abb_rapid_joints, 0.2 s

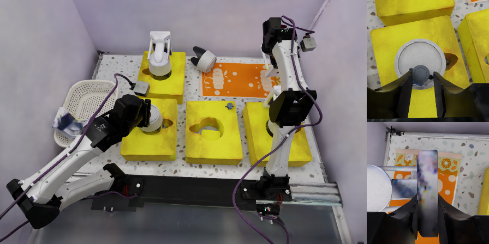R joints 4 129 138 -76 50 79, 504 -380 219, 29 -74 -60, -95 -17 -25, 24. L joints -39 48 50 -39 -23 -16, 233 187 215, 81 -17 -56, -21 -98 0, 31. Camera -165 18 893, 47 3 -88, 4 -100 -1
T_ROB_R: MoveAbsJ [3.6,129.3,138.4,-75.7,49.6,79.1], vmax, fine, tool0;
T_ROB_R: g_MoveTo 23.8;
T_ROB_L: MoveAbsJ [-39.5,47.8,50.5,-39.3,-22.8,-15.6], vmax, fine, tool0;
T_ROB_L: g_MoveTo 31.2;

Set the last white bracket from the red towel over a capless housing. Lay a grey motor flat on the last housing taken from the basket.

T_ROB_R: MoveAbsJ [3.6,129.3,138.3,-75.7,49.6,79.1], vmax, fine, tool0;
T_ROB_R: g_MoveTo 0.0;
T_ROB_L: MoveAbsJ [-35.9,50.7,49.5,-34.6,-20.2,-13.6], vmax, fine, tool0;
T_ROB_L: g_MoveTo 0.0;
